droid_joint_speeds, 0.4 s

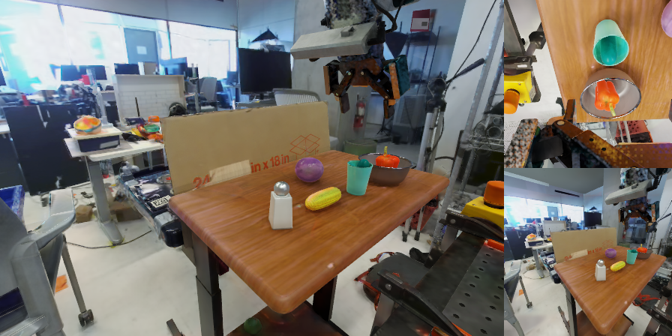R joints 54 9 -50 -130 -23 131 109, 519 -37 170, -1 -39 -92, 100 0 -1, 88. Camera 243 435 238, 77 -55 -34, -58 -81 0

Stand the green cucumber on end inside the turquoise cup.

[0.00, 0.01, 0.00, 0.00, 0.01, 0.00, 0.00, 0.00]
